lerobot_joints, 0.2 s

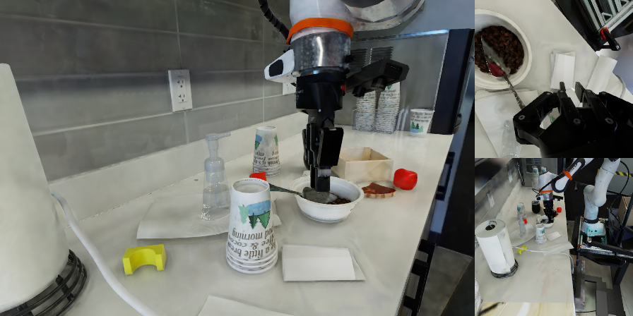R joints 23 -22 3 -154 16 126 -34, 308 196 135, -16 14 -98, -74 63 21, 26. Camera 88 537 308, 74 -59 -31, -63 -78 -4
{"j1.pos": 23.3, "j2.pos": -21.8, "j3.pos": 2.8, "j4.pos": -153.9, "j5.pos": 16.3, "j6.pos": 125.9, "j7.pos": -34.4, "grip.pos": 29}

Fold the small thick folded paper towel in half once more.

{"j1.pos": 23.2, "j2.pos": -22.2, "j3.pos": 2.9, "j4.pos": -154.0, "j5.pos": 15.1, "j6.pos": 125.5, "j7.pos": -33.3, "grip.pos": 29}
